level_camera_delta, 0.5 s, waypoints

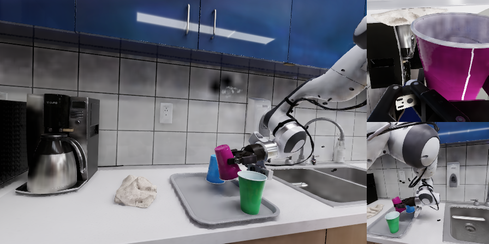R 167 168 690, -95 17 -27, 27 -2 -96, 72. Camera 311, 0 4 100, 100 -5 0

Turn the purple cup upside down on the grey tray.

R500555516502501504501
